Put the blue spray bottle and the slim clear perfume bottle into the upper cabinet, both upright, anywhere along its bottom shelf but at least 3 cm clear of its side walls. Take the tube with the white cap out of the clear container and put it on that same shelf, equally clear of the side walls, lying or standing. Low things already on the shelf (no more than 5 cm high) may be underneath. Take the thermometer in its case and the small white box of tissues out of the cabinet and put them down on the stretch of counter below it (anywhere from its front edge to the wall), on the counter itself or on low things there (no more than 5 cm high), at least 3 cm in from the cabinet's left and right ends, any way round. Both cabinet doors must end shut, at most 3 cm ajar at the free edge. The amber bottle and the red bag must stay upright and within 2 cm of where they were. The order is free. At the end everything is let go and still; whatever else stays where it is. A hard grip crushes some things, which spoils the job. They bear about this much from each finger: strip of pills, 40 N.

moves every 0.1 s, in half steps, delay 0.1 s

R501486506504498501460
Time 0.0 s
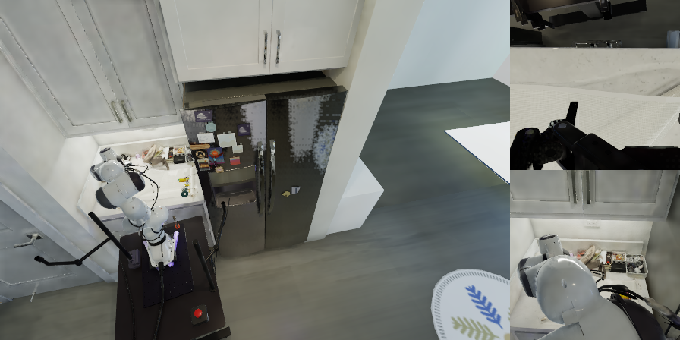C546 R283834515513599490402511481092e339726428

R502472512507498503460
R501448520513496506460
R502426530520494509461
R506390542528490514471
R511364551537486517481
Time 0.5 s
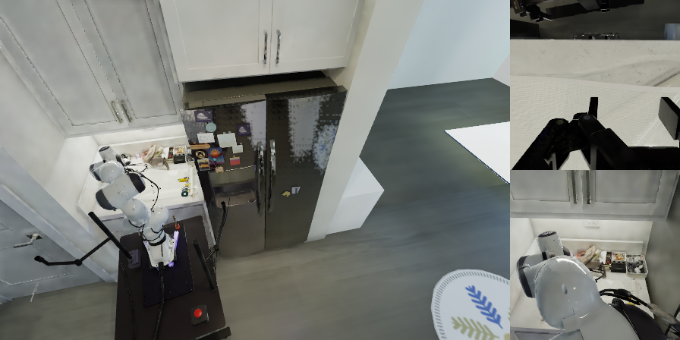C546 R282828517510599495402509480055e341727425

R515340559543484518490
R517328562547484519500
R517324562547482519500
R515326562547482519500
R515328562547482519500
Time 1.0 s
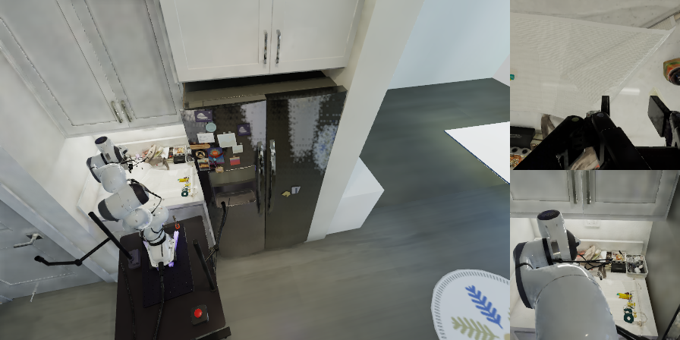C546 R282800529496598521404502474040e348730412

R513330563545484520500
R513330563545484520500
R511330563545482518500
R509330563545482518500
R507332564545482518500
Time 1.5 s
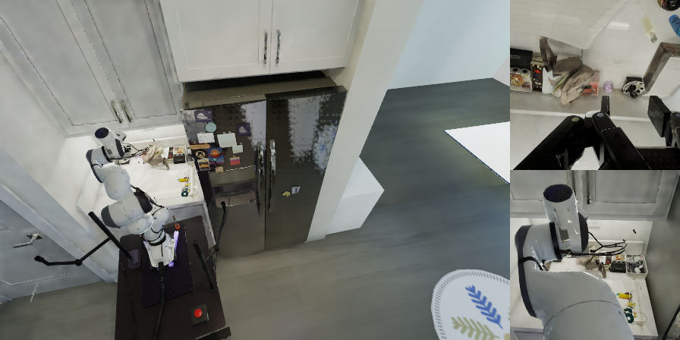C546 R283768541479585548407497465040e353734405

R507332564545482518500
R505332564545482518500
R505332564543482518500
R503332564543482518500
R499346561539484517500
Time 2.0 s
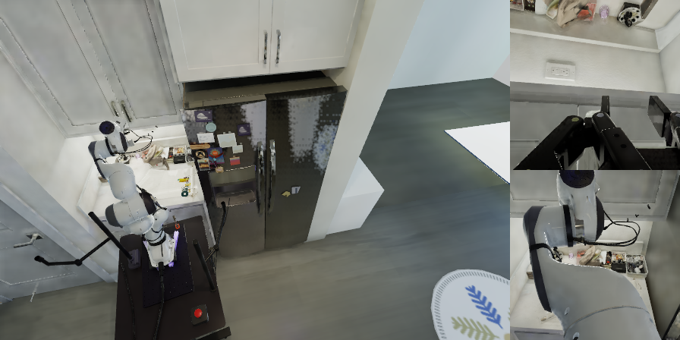C546 R285737553464564568411498455040e357734406

R494362557535484515500
R491398546524488513500
R491426536517490508500
R492448527511492504500
R491458522508494503500
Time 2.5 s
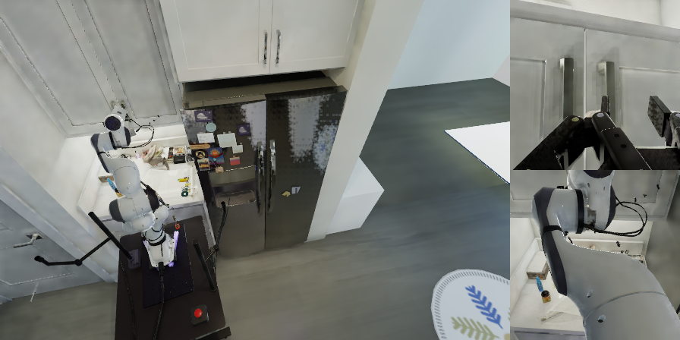C546 R286716560455547576414499449040e360733411

R493462519508494503500
R495464519508494503500
R494472515507494503500
R496480513504496501500
R495484509
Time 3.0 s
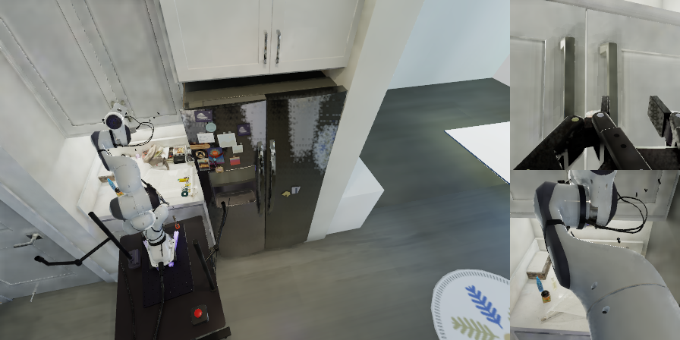C546 R286712562453543577414499448040e360732413

R495486509
R495488509
R495488509
R495490507
R497492507
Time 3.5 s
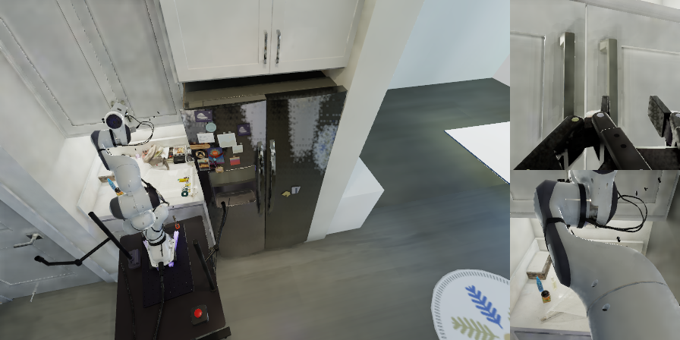C546 R285711563452543577415500448040e360732414

R498496502
hold
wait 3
R493514519500504500500
R483526539500510500500
R474538560500516500500
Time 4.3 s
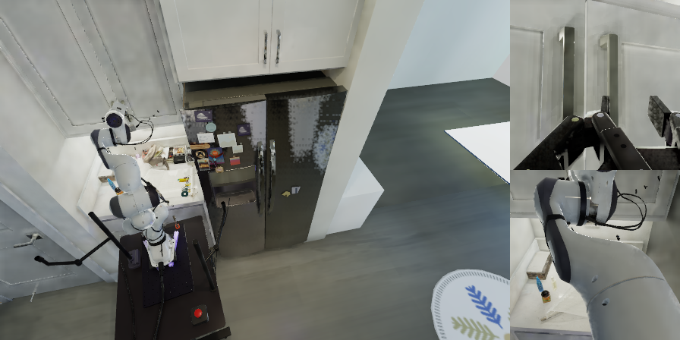C546 R284710564452542577415500447040e359731416

R470548571498520500500
R476546568498520500500
R483538561500516498500
R489526552500514498500
R493518548502510498500
